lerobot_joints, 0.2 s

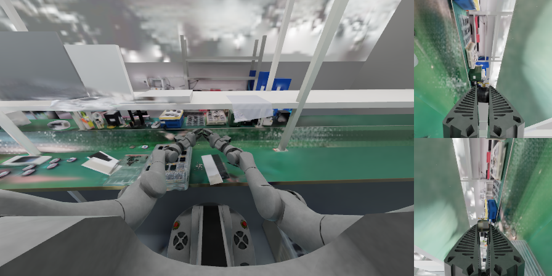R joints -57 11 8 -56 71 -33 10, 541 38 172, 84 54 0, 0 0 -100, 34. L joints 49 -11 -35 -50 -48 49 -19, 560 63 172, 85 -53 0, 0 1 100, 31. Base. Camera -239 23 594, 86 -1 -52, -1 -100 -1
{"right_j1.pos": -57.3, "right_j2.pos": 11.1, "right_j3.pos": 8.4, "right_j4.pos": -55.6, "right_j5.pos": 70.8, "right_j6.pos": -33.2, "right_j7.pos": 9.7, "right_grip.pos": 28, "left_j1.pos": 48.6, "left_j2.pos": -11.3, "left_j3.pos": -35.0, "left_j4.pos": -49.9, "left_j5.pos": -47.5, "left_j6.pos": 48.5, "left_j7.pos": -18.9, "left_grip.pos": 26, "forward.pos": 0.0, "left.pos": 0.0, "turn_left.pos": 0.0}

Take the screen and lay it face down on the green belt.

{"right_j1.pos": -57.3, "right_j2.pos": 11.1, "right_j3.pos": 8.4, "right_j4.pos": -55.6, "right_j5.pos": 70.8, "right_j6.pos": -33.2, "right_j7.pos": 9.8, "right_grip.pos": 23, "left_j1.pos": 48.6, "left_j2.pos": -11.3, "left_j3.pos": -35.0, "left_j4.pos": -49.9, "left_j5.pos": -47.5, "left_j6.pos": 48.5, "left_j7.pos": -18.9, "left_grip.pos": 22, "forward.pos": 10.3, "left.pos": 0.9, "turn_left.pos": -0.4}
